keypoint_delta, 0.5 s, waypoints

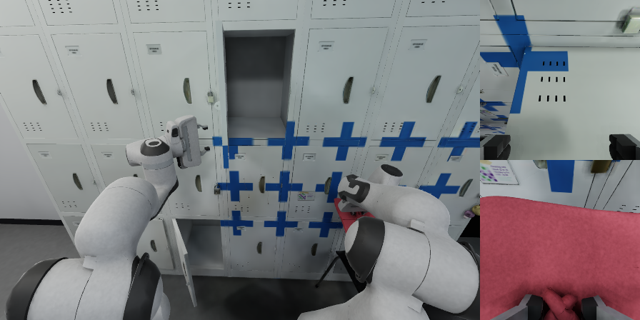R 510 636 726, -4 95 32, 100 2 5, 27. L -140 302 790, 84 0 54, -1 -100 1, 78. Camera 1015, -1 45 89, 100 1 0

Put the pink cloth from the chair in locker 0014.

R376358506510474552456474553 L502500499501500498500500500
